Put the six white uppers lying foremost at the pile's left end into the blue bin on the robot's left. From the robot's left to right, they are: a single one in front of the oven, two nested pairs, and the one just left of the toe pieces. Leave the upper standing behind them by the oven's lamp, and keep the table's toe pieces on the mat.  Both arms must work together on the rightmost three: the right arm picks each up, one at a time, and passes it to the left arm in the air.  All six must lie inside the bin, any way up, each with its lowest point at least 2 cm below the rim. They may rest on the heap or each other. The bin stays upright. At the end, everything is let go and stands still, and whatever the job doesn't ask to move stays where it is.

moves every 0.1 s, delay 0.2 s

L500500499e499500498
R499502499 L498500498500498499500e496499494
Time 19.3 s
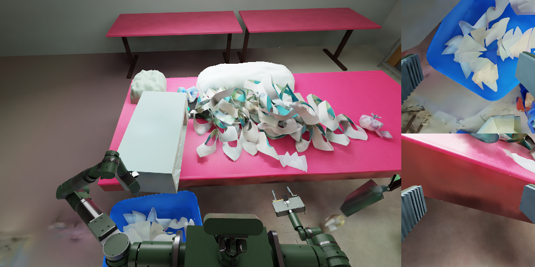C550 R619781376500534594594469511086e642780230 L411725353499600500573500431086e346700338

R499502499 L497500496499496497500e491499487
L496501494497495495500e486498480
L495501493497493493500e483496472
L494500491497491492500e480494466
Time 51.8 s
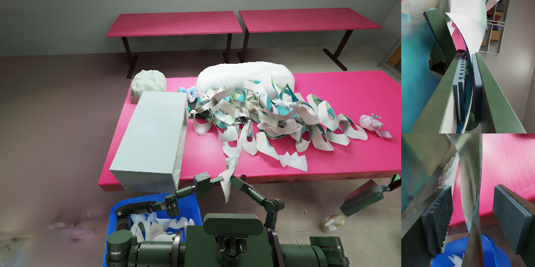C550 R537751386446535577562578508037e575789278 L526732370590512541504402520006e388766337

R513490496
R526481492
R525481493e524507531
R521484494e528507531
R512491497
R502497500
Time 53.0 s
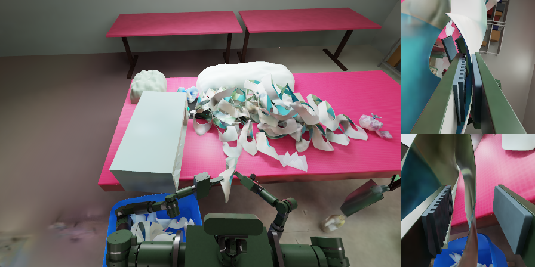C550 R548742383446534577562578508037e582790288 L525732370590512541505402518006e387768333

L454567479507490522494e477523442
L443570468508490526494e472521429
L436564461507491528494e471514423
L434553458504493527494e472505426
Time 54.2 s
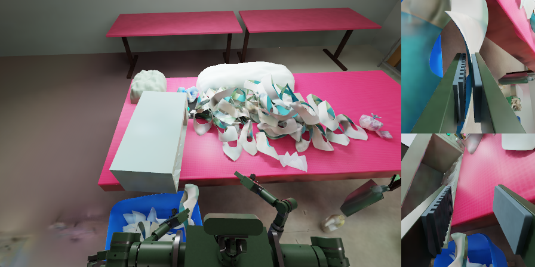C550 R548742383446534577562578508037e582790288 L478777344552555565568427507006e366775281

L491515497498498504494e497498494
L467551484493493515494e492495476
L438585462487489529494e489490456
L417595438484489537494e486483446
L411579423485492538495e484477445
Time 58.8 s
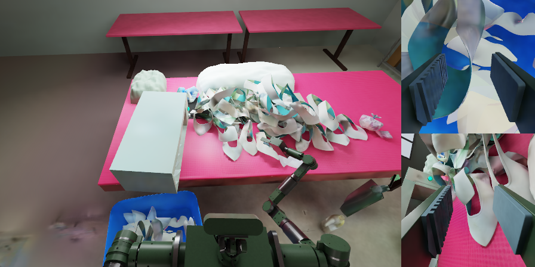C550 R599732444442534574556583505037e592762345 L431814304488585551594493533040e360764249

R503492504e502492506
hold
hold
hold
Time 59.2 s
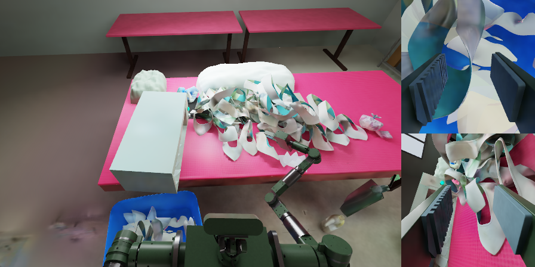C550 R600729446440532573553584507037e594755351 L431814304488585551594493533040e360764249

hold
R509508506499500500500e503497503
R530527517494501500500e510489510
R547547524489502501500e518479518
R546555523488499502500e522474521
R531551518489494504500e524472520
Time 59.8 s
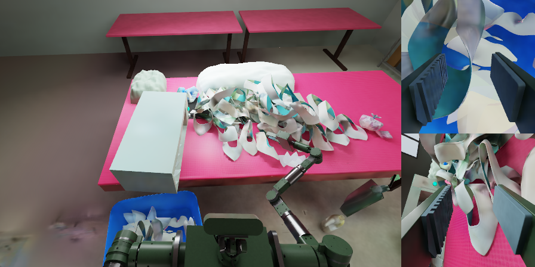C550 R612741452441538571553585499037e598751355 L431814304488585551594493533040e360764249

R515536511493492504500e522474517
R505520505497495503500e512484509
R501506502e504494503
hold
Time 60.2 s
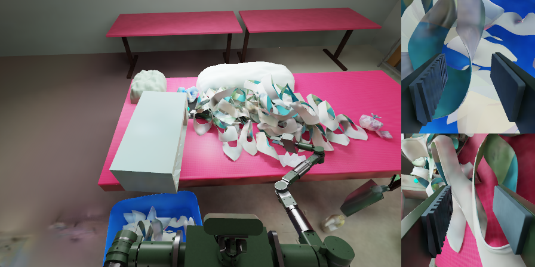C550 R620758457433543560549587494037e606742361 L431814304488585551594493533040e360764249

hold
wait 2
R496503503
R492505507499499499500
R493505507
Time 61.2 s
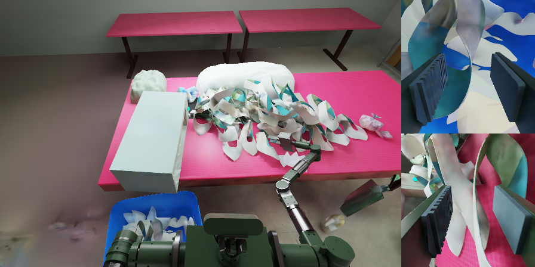C550 R616761462432543559550586494037e607742361 L431814304488585551594493533040e360764249

R495504505
R491505507
R490506508e505506497
R494504505e508507497
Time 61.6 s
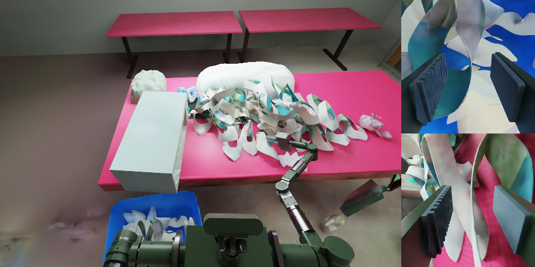C550 R612763465432543559550586494037e607744360 L431814304488585551594493533040e360764249

R495505505
R492506507
R493504505
R497501502499499500464
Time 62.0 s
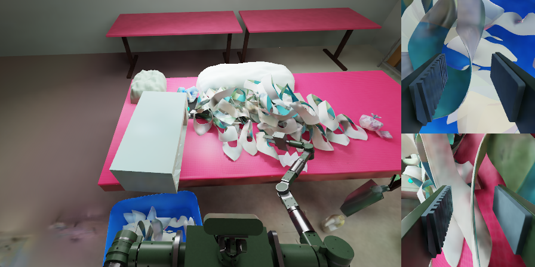C550 R610765467432543560550586494037e608745360 L431814304488585551594493533040e360764249

R499500500499499500464e505502499
R501500500500500500480e503504498
hold
hold
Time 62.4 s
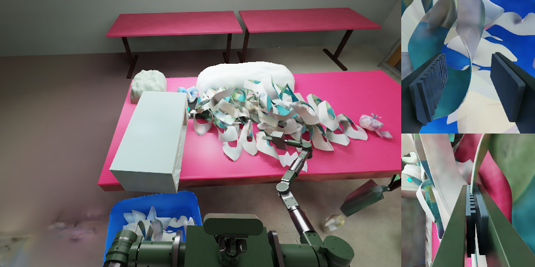C550 R609765468432544558550586494001e608745360 L431814304488585551594493533040e360764249

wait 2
R500487492
R500473484
R499468480
R499467479
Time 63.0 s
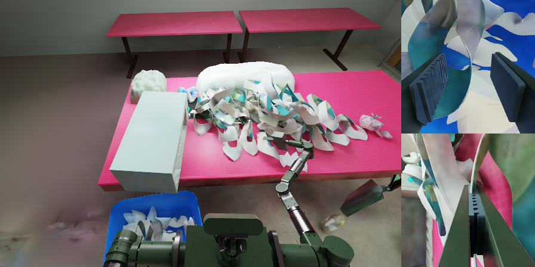C550 R609759463432544558550586493000e606746359 L431814304488585551594493533040e360764249

R499469479e495504497
R498471479e498506497
R499485489
R500497498
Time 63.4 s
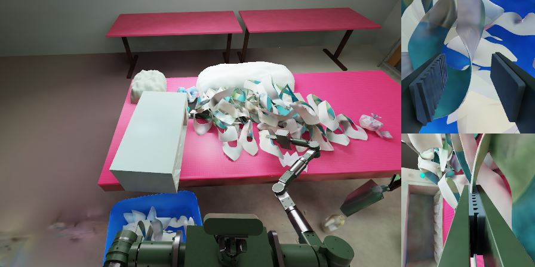C550 R609746455432544559550586494000e603746359 L431814304488585551594493533040e360764249

hold
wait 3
R500501499500501500500e499503498
R500502498500504500500e499512493
R499504495500506501500e500522486
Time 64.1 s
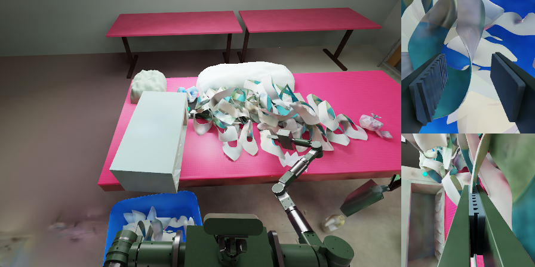C550 R609746454432544559550586494000e603748357 L431814304488585551594493533040e360764249

R494505490500508502500e500532478
R484504485501508504500e499540470
R470503477502505505500e499544463
R455501467502502507500e500545456
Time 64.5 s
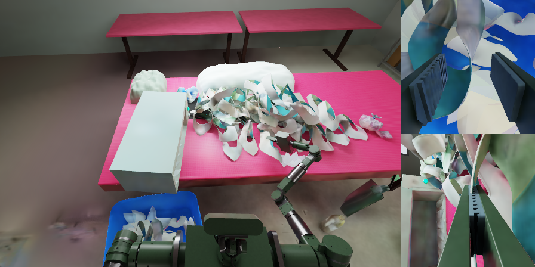C550 R605746450437541566546588489000e603759349 L431814304488585551594493533040e360764249

R439499455501498511500e500545450
R424498441499493513500e501543445
R415497429497489515500e502538443
R414496418495485517500e502533443
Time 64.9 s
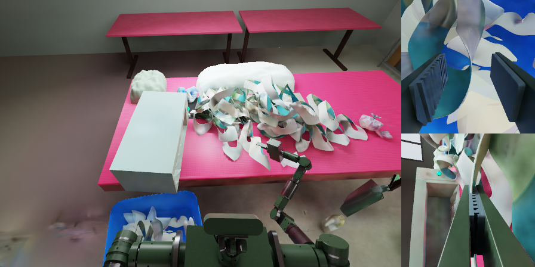C550 R580744432430529566531595491000e602777329 L431814304488585551594493533040e360764249

R419494412493483517500e502527445
R429492412491484516500e501521449
R443491421490485514500e501515456
R460492438492488511500e501510468
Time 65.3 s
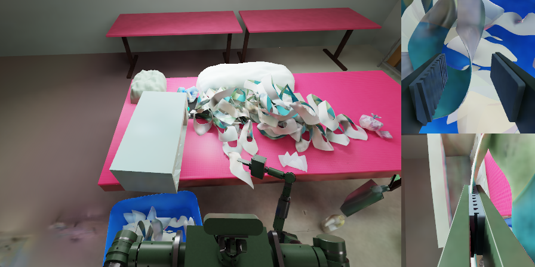C550 R545741397412514545508599486000e602789308 L431814304488585551594493533040e360764249

R478495462495493507500e501506479
R492499485498497502500e501502492
R498499496
R499499499
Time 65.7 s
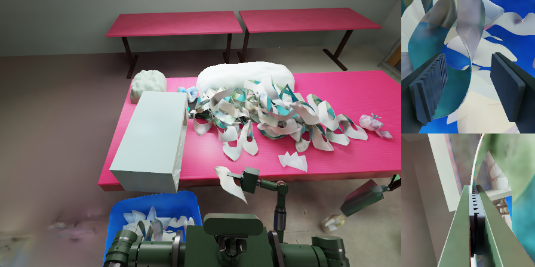C550 R533739380406507534500598479000e603793297 L431814304488585551594493533040e360764249

hold
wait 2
L509494505502501496500
L518487511504502491500
L524482515505503488500
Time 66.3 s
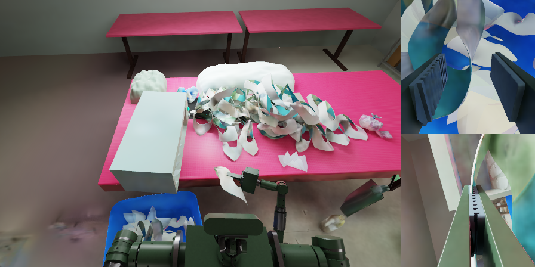C550 R533739380406507534500598479000e603793297 L434812306493585552594489532040e359763250

L527479517505503486500
L528478518506503485500
L530478519506504484500e494494501
L531477519506504484500e495494500
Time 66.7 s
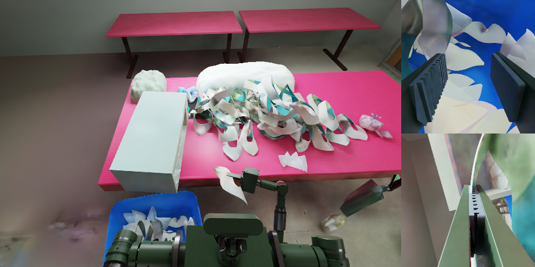C550 R533739380406507534500598479000e603793297 L445805312511581558591469527040e358763251

L531476518506503484500
L531476519506503484500
L531476520507504483500
L531475520506504483500
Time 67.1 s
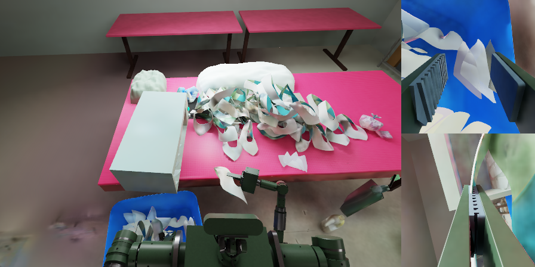C550 R533739380406507534500598479000e603793297 L459794319533570563581445518040e356762254

L531474519505504484500e502506510
L532473520504504484500e506510511
L533471520503505484500
L533469521502505484500
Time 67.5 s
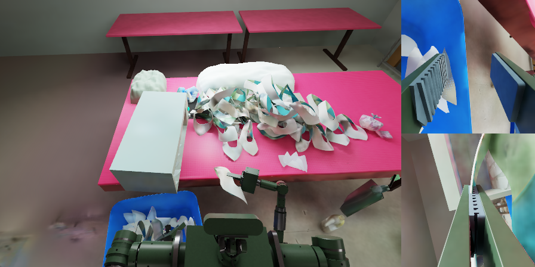C550 R533739380406507534500598479000e603793297 L473783328553554565565425509040e356764260

L532468521501506484500
L533466521500506484500
L533466521499506484500e516517537
L534464521498508483500
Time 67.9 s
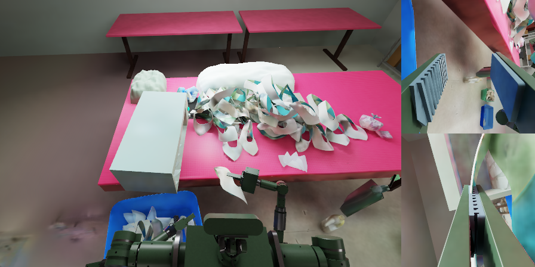C550 R533739380406507534500598479000e603793297 L489768337572537559543410504040e361771275

L534462521497508484500
L534462521497508485500
L533463520497508485500
L531464520497507485500
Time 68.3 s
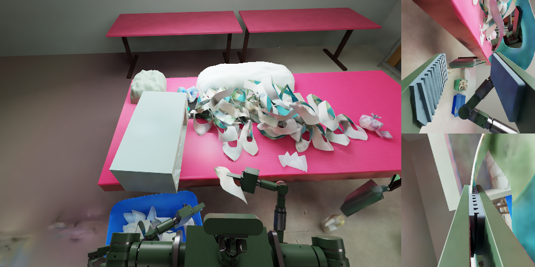C550 R533739380406507534500598479000e603793297 L503754344584523549523403505040e368775292

L531464520497507485500
L527469516498507488500
L523474514498506490500
L512485508499503494500
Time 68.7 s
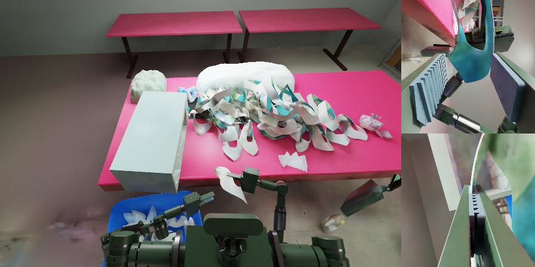C550 R533739380406507534500598479000e603793297 L516740352592506539503400509040e376776308

L502496502
hold
hold
hold
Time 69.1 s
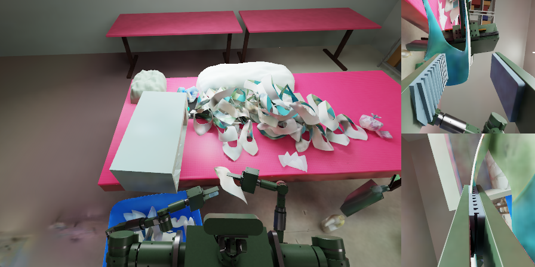C550 R533739380406507534500598479000e603793297 L519735354593501537498400509040e382776316

L514501506499500500500e516504511
L539501517497500500500e543508530
L545498518498501500500e548506533
L523497508e524501517
L505497500
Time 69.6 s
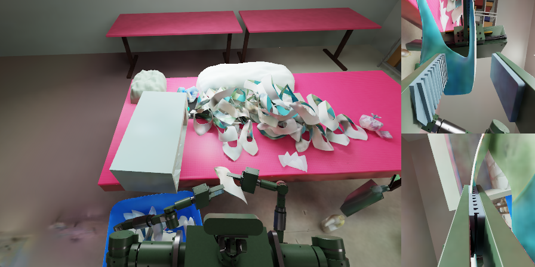C550 R533739380406507534500598479000e603793297 L531736359593503536498401512040e389778320

hold
hold
hold
L500500500500500500460
L500500500500500500460
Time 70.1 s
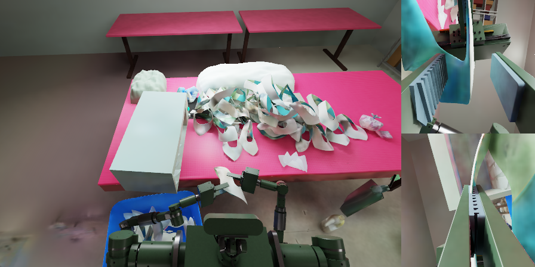C550 R533739380406507534500598479000e603793297 L532736360593503536498401512040e394778323

L500500500500500500476
L500500500500500500495
hold
hold
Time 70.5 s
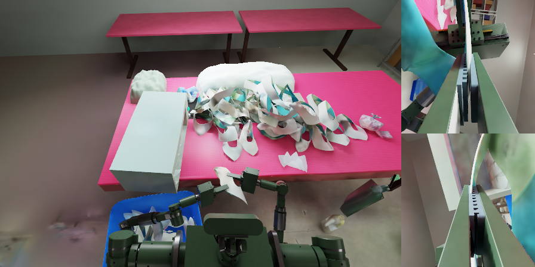C550 R533739380406508533500598478000e603793297 L532735360593502536498401512002e394778323

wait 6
R500500500500500500536
R500500500500500500536
R500501500500500500522
hold
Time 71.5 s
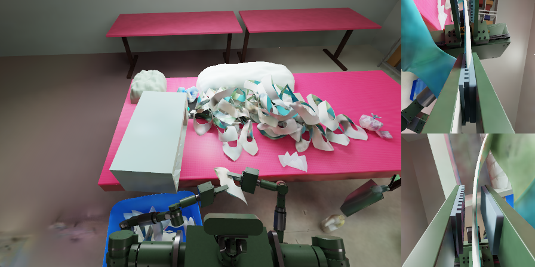C550 R533739380406507533500598478034e603793297 L532736360593503536498401512001e394778323

hold
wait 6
R514501502e509500501
R540501505e525500504
R545500505e528499505
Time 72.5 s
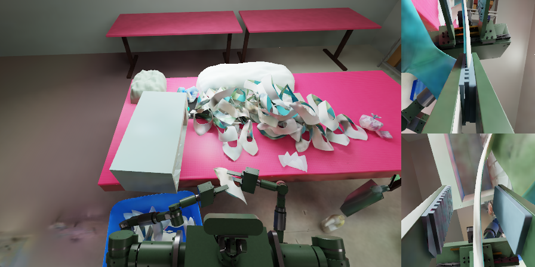C550 R535738380406507533500598479037e605793298 L532736360593503536498401512001e394778323

R524500502e515499503
R505500501
hold
hold
